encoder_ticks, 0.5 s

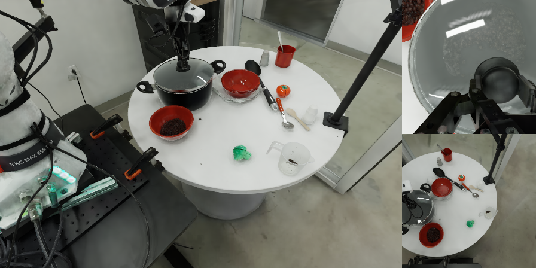R joints 20 27 -7 -124 5 149 34, 540 114 158, -4 -2 -100, 42 91 -3, 47. Camera 61 -467 594, 45 47 -75, 69 -72 -4
2273,2355,1963,635,2103,3744,2439,47

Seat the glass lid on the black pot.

2261,2355,1977,614,2126,3786,2423,6
